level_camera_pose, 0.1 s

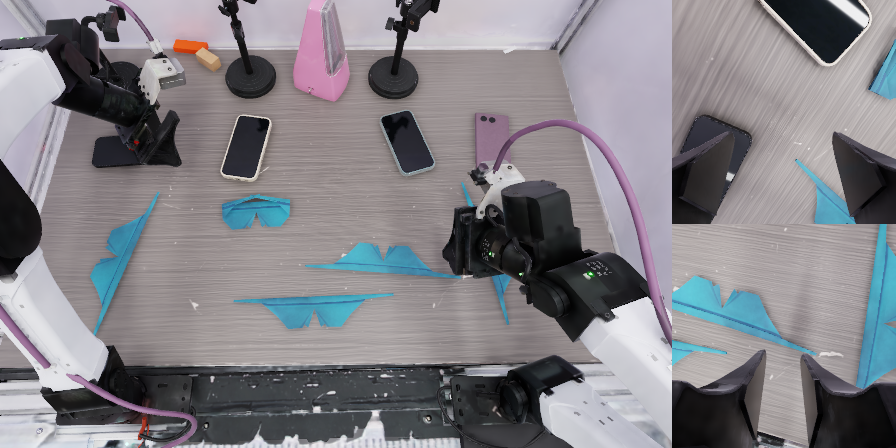R 204 603 206, -24 79 57, 97 15 20, 31. L -302 622 418, 53 82 22, 55 -14 -82, 86. Camera 709, 1 92 38, 100 -1 0
R551651301476579557597515520031 L425656354553582522555486418086

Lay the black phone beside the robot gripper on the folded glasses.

R559653296478582553597512522032 L418657354548587511547485413086
